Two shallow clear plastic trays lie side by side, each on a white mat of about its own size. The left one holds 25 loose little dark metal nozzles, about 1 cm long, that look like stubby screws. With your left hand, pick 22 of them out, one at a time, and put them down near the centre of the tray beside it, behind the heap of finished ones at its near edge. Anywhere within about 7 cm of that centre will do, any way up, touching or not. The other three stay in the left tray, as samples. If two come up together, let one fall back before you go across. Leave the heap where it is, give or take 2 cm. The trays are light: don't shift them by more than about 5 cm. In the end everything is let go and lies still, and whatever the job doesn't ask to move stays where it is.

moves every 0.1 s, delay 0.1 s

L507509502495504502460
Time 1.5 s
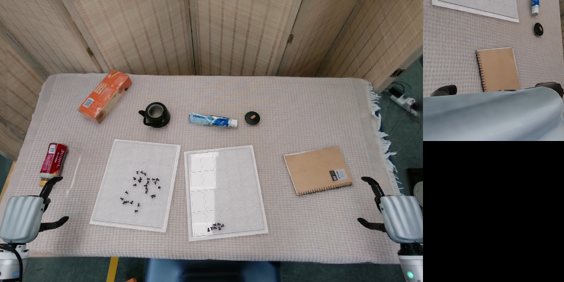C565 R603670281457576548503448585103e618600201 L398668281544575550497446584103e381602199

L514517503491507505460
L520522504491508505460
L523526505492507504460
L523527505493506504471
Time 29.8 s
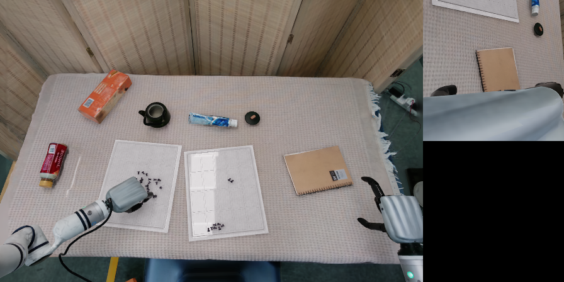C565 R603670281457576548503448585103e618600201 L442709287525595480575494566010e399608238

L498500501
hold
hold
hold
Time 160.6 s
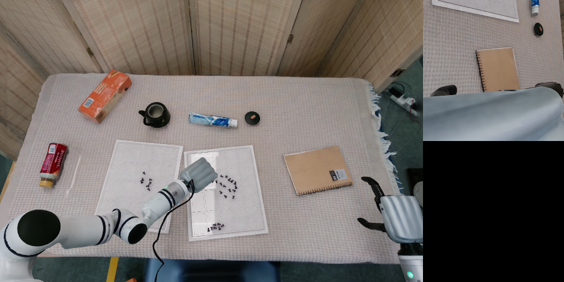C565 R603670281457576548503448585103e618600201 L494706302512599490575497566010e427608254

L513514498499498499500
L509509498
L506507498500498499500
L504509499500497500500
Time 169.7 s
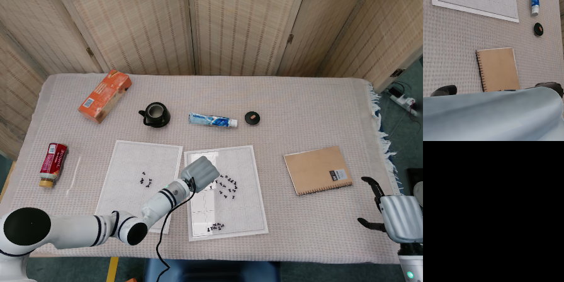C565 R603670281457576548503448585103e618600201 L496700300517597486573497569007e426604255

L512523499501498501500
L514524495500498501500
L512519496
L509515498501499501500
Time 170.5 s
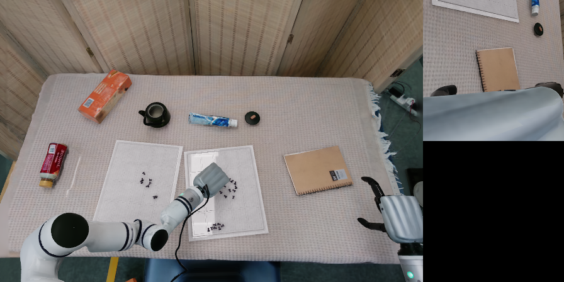C565 R603670281457576548503448585103e618600201 L503712300516598489570497571007e435615254

L502509498500498500500
L502508498
L501509498500499501500
L500508499
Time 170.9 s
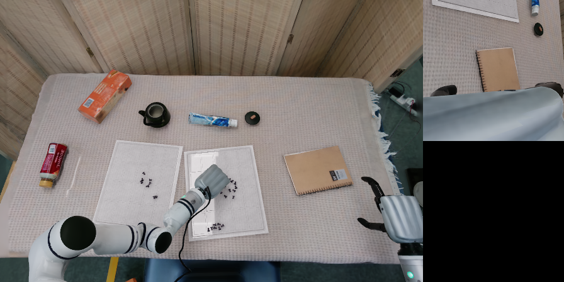C565 R603670281457576548503448585103e618600201 L503715300515598490569497572007e437618253

L501505499
L501502498
L501501498
L501501498
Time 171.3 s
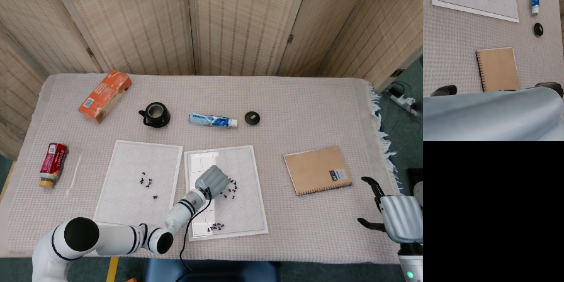C565 R603670281457576548503448585103e618600201 L503716300515598490569497573007e438619253

hold
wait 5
L500494500500494498521
L500487500500488497521
L491476499499487495510
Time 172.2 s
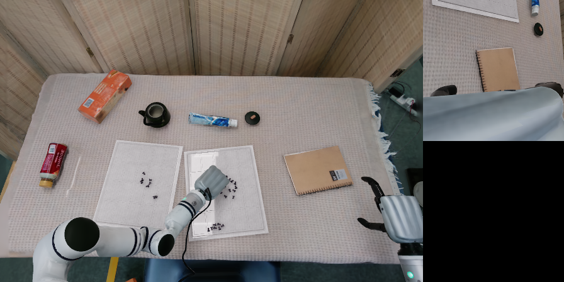C565 R603670281457576548503448585103e618600201 L503715300516598491564496577013e437619253

L480468498499487495500
L461465501500486496500
L453466498500486496500
L451470499500486496500
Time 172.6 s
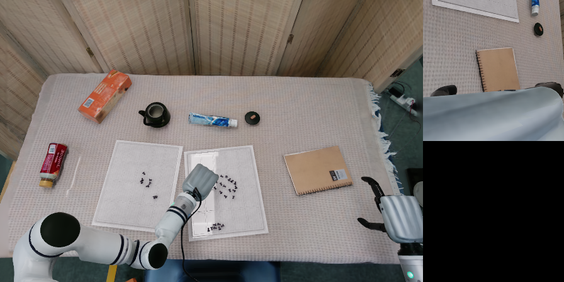C565 R603670281457576548503448585103e618600201 L493703297524597493549494587017e430613254

L455472499500486496500
L459485499500488497500
L462497499500490497500
L463504497500491497500
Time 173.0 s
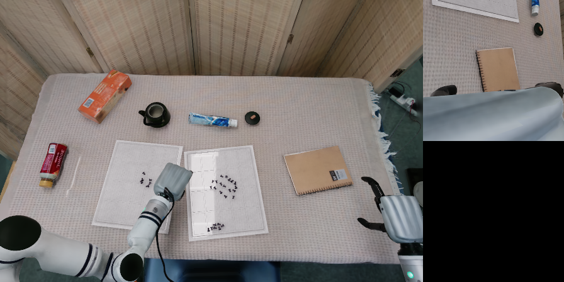C565 R603670281457576548503448585103e618600201 L476695296530595498532492594017e418608251

L464509497500491498500
L465514497499491498500
L466516498500491498500
L470521498500491498500
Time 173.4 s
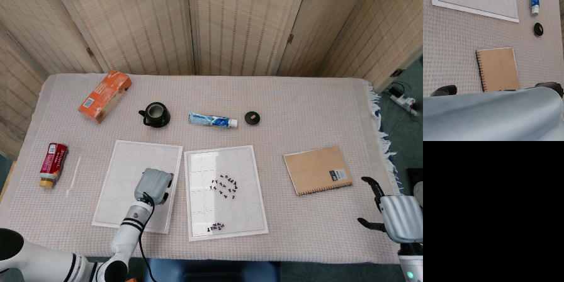C565 R603670281457576548503448585103e618600201 L462699294534594501520491598017e410612246

L477525497499491498500
L482523497499493498500
L487517498500495498500
L491516499500494499500
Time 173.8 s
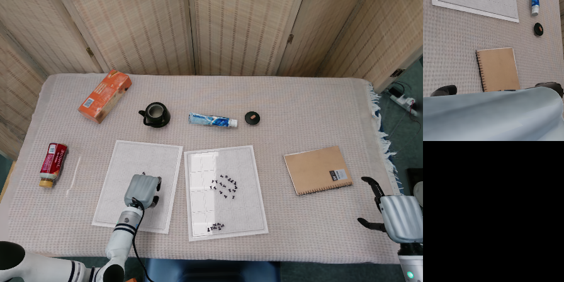C565 R603670281457576548503448585103e618600201 L453707294537593505508492599017e408619241

L496514499500493498500
L498512500500494498500
L498509500500495498500
L498508500500495498500
